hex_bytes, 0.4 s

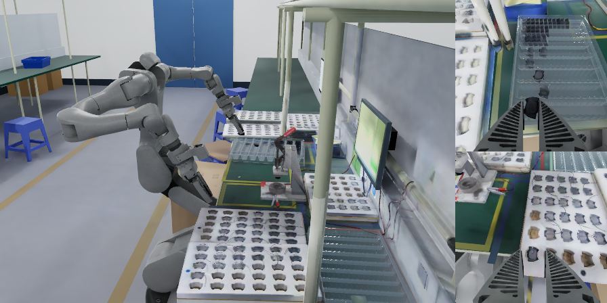R -75 707 1421, 50 86 -1, -1 0 -100, 43. L 82 710 2313, 50 86 -9, -18 0 -98, 28. Camera 818, 0 34 94, 100 0 0

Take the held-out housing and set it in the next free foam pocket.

8726C283F8DA8056A5A2E849A2382C7297F3977CD2
